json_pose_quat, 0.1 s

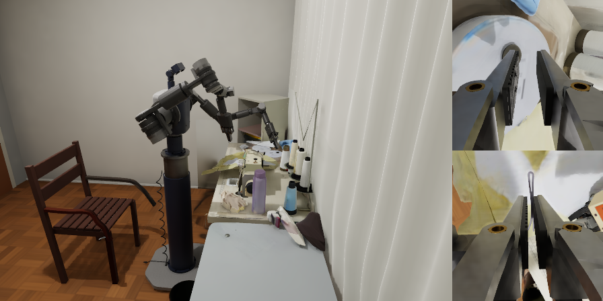R 356 36 265, 17 34 -93, 89 -45 0, 5. L 686 438 86, 36 -61 -71, 36 -61 71, 15. Camera 531 -1772 849, -10 93 -34, 99 11 0
{"right": {"position": [0.356, 0.036, 0.265], "rotation": [0.102, -0.836, -0.514, -0.163], "gripper": 0.005}, "left": {"position": [0.686, 0.438, 0.086], "rotation": [0.368, 0.892, 0.242, 0.101], "gripper": 0.015}}

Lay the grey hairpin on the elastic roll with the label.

{"right": {"gripper": 0.002}, "left": {"position": [0.683, 0.424, 0.090], "rotation": [0.377, 0.892, 0.231, 0.094], "gripper": 0.016}}
